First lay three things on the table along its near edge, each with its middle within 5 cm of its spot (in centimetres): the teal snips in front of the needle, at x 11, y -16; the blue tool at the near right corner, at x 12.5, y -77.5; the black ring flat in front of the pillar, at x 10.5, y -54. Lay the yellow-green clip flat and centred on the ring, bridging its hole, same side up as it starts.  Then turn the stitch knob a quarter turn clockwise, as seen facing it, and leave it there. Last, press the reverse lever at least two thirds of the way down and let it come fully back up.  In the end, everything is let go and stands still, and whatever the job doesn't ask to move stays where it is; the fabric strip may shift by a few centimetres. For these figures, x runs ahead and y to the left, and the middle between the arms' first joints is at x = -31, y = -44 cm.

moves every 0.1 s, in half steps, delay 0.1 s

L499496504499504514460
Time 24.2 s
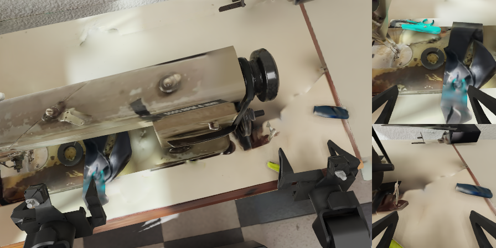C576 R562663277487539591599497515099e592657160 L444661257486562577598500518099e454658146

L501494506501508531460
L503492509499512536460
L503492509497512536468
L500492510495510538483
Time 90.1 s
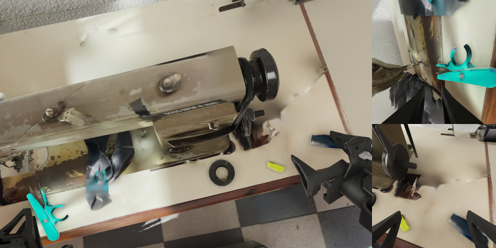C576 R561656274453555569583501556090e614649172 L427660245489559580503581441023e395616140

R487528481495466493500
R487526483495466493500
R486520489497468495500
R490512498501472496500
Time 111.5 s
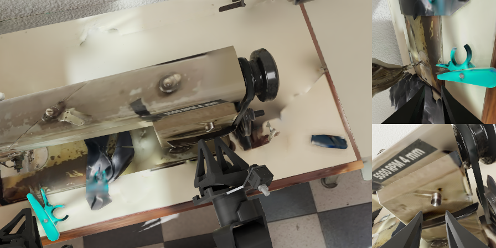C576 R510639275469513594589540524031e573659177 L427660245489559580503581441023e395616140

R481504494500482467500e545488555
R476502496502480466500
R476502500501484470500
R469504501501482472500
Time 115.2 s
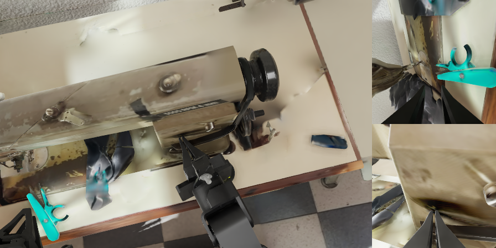C576 R499652278456522587589499545003e582654194 L427660245489559580503581441023e395616140

R506552487491502496500
R504552487489500496500
R504552487489500496500
R506550487489500496500
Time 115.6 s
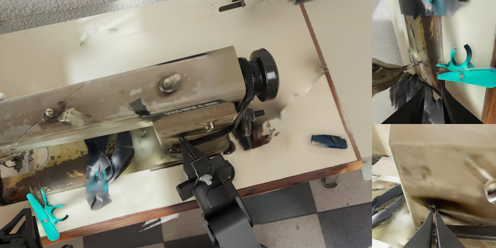C576 R499652278456521587589499545003e582654194 L427660245489559580503581441023e395616140

R506552487487502496500
R506552487487502496500
R506550487489500496500
R506550487489500496500
R506552487487502496500
R506530487487502496540 L500496500500500500522
R507510485489502496540 L500492498500500500522
R516490489492504497528 L501484494500500500512
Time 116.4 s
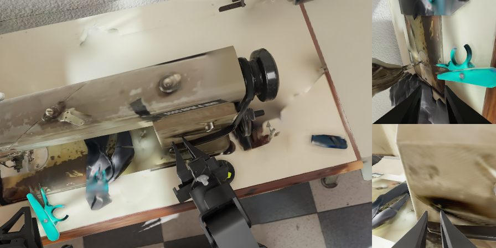C576 R496652276453525585588500548036e582654194 L427660245489559580504581441043e395615140

R527472497496506497509 L501478492
R525456498 L501474486
R520446500 L504476480
R523454484 L504476476
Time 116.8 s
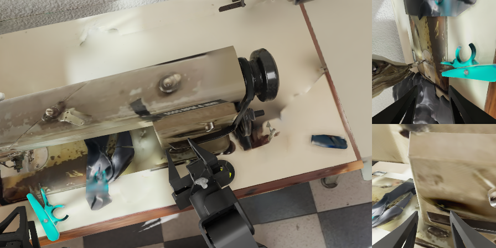C576 R498646274455528585588500547044e582654194 L428654244489557581503582443044e394613139

R527466464 L508482469
R542474451 L507482471
R551474444 L507482473
R546478458 L506488481
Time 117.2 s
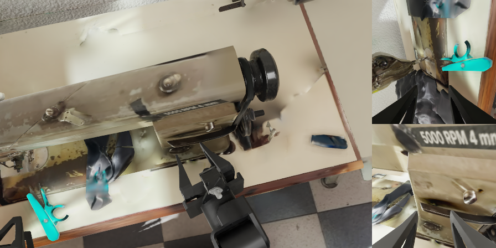C576 R505641269457529585589499546044e587654192 L429651239489558581503581442044e392610136

R552476469 L505492483
R558478472 L503492482
R565482475 L503494482
R540490481 L500496488
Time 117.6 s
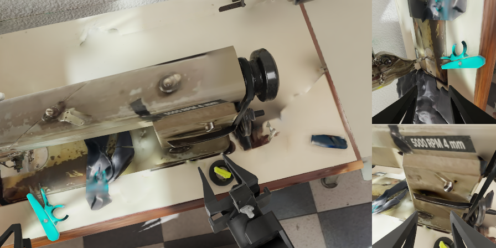C576 R516638265457528586589498545044e596653188 L429650236489558581503581442044e392609135

R530488483 L501498492
R530488483 L501498492
R536490482e524498468 L501498492
R530492483e520500471 L499498492
